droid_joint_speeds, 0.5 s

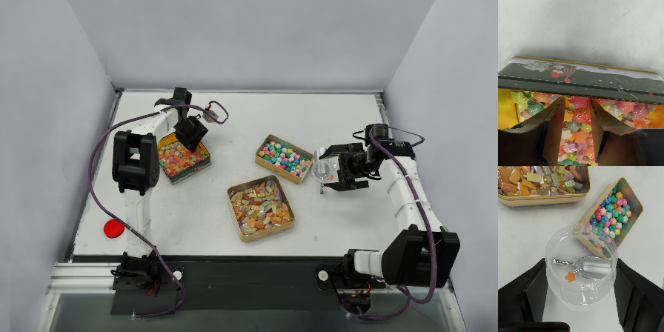R joints -4 74 64 -60 -19 78, 274 -233 173, 35 31 -88, 90 14 40, 73. L joints -9 129 104 -50 12 37, 462 219 31, 22 -23 -95, -75 -66 -1, 26. Camera -175 10 943, 52 -1 -86, 0 -100 1

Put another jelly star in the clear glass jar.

[0.00, 0.00, 0.00, 0.00, 0.00, 0.00, 0.63, 0.00, -0.18, -0.01, 0.00, 0.00, 0.01, 0.84]
